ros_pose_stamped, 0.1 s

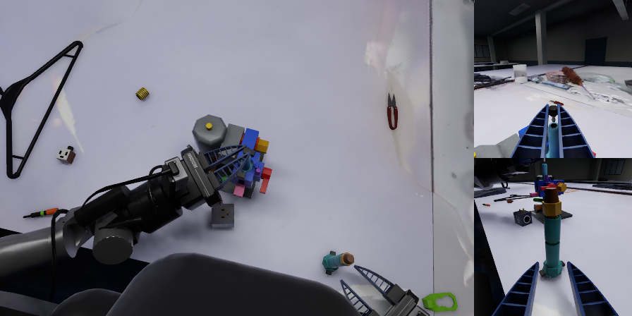R 196 -250 53, 57 80 -17, 81 -58 0, 39. L 354 23 218, 64 -75 19, -76 -65 1, 12. Camera 127 -17 776, 36 8 -93, 22 -98 0
right_pose: {position: {x: 0.1961, y: -0.2497, z: 0.0526}, orientation: {x: -0.681, y: -0.349, z: -0.573, w: 0.294}}
right_gripper: {position: 0.0393}
left_pose: {position: {x: 0.3544, y: 0.0226, z: 0.2178}, orientation: {x: 0.581, y: -0.264, z: 0.698, w: 0.324}}
left_gripper: {position: 0.0117}

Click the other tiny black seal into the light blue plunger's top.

right_pose: {position: {x: 0.1961, y: -0.2499, z: 0.0527}, orientation: {x: -0.680, y: -0.349, z: -0.573, w: 0.294}}
right_gripper: {position: 0.0397}
left_pose: {position: {x: 0.3543, y: 0.0224, z: 0.2132}, orientation: {x: 0.578, y: -0.264, z: 0.700, w: 0.325}}
left_gripper: {position: 0.0000}
